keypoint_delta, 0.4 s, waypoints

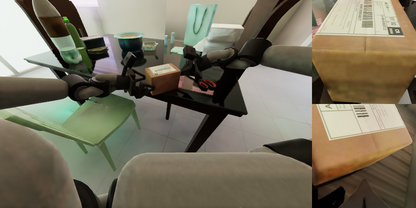R 114 239 434, -73 61 30, 2 -43 90, 0. L -37 246 372, 85 29 43, 45 1 -89, 89. Base. Camera 292, 0 72 70, 100 0 0

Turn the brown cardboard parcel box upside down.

R488500495500500501500499501 L507499503495500509510500485 B500500501
